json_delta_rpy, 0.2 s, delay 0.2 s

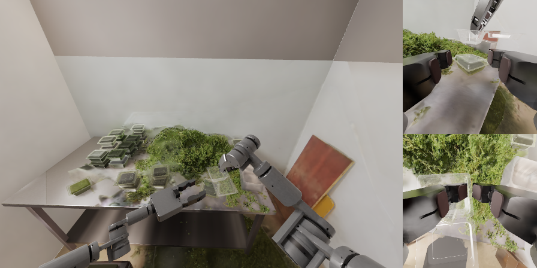R 739 -173 149, 53 6 -85, 12 -99 1, 17. L 635 8 95, 58 -80 -14, -81 -59 3, 101. Base. Camera 50 1 816, 87 -1 -49, 0 -100 2

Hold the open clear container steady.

{"right": {"position": {"x": -9.8, "y": 25.3, "z": -1.7}, "rotation": {"roll": 0.4, "pitch": 0.6, "yaw": 6.7}}, "left": {"position": {"x": 2.3, "y": 5.4, "z": 2.6}, "rotation": {"roll": -1.0, "pitch": -1.4, "yaw": -1.3}}}
